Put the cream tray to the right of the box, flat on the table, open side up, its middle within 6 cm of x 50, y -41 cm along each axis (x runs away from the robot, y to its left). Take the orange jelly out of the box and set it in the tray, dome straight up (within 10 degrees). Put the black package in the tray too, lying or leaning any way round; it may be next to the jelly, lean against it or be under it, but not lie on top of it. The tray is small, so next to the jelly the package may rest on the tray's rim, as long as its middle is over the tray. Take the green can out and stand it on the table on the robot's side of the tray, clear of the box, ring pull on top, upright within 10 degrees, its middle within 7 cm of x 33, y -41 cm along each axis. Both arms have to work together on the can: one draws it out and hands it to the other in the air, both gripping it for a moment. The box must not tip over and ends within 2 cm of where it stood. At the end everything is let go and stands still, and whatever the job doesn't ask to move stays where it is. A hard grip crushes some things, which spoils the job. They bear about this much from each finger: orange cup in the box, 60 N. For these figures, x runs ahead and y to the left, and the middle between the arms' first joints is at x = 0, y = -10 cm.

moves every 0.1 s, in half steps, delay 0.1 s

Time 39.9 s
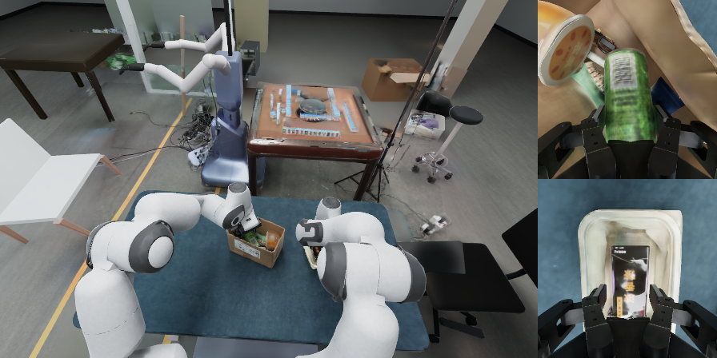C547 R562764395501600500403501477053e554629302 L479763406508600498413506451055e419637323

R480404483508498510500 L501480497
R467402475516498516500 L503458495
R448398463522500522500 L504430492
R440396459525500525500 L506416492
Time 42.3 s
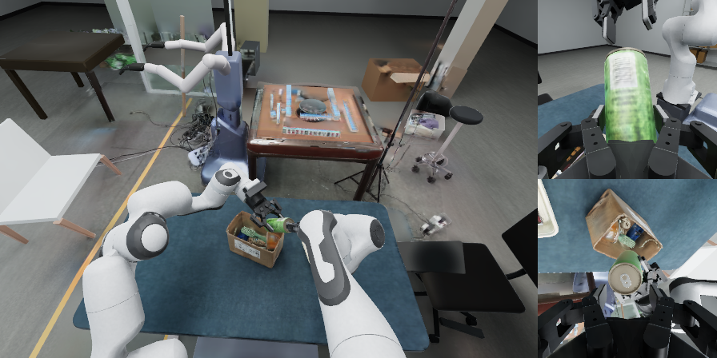C547 R526691373451570552413465466053e537621227 L513712387566526430427500431055e410655337

hold
L500496500
L501494502
L501496502
hold
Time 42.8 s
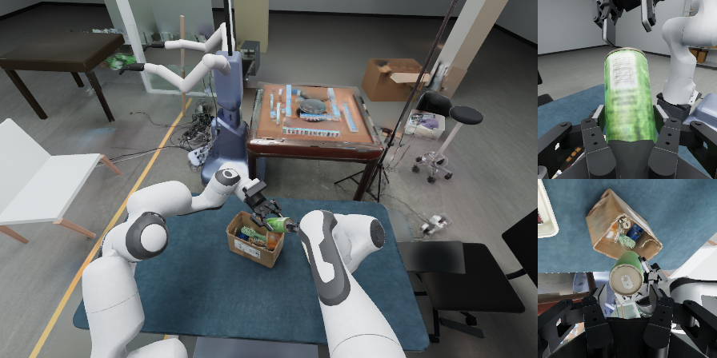C547 R526691373451570552413465466053e537621228 L513712387567525430428500431055e410655337

hold
hold
R490518516494494502532
R481538532489488504532
R471548541491490503530
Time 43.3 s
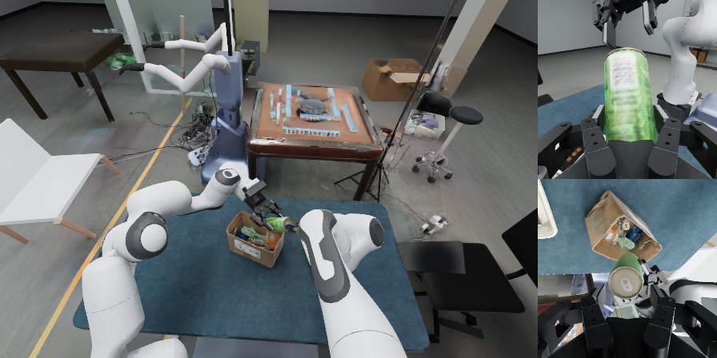C547 R524695375449572547415463464063e537620232 L513712387567525430428500431055e410655337

R471542539496498501522
R470530523500500500513
R472526518500500500505
R489514512
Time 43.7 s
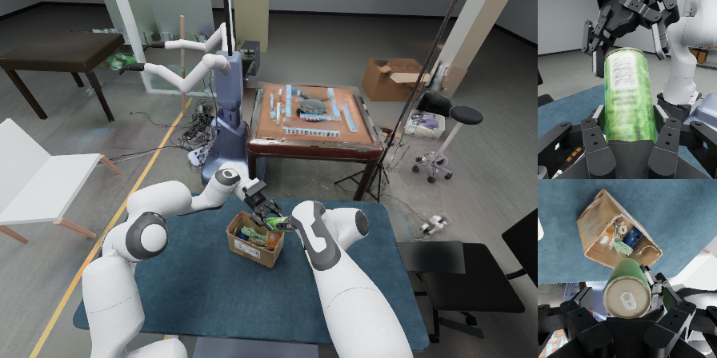C547 R519703381447572545415461463084e539617243 L513712387567525430428500431055e410655337

R497502505
R497494499
hold
hold
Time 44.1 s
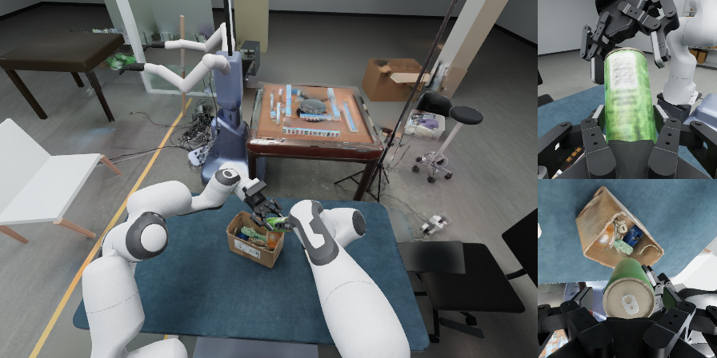C547 R518703382447572545415461463084e540616245 L513712387567525430428500431055e410655337

hold
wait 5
R500500500500500500460
R500500500500500500460
R500500500500500500460
